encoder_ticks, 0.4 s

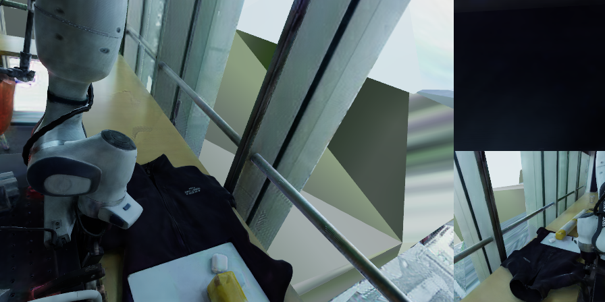R joints 6 45 0 -142 9 178 -3, 357 30 -12, -16 0 -99, -1 100 0, 47. Camera 305 -414 608, 56 67 -48, 82 -49 29
2121,2556,2048,430,2149,4078,2009,47

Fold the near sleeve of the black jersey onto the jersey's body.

2124,2553,2045,436,2150,4064,2010,5
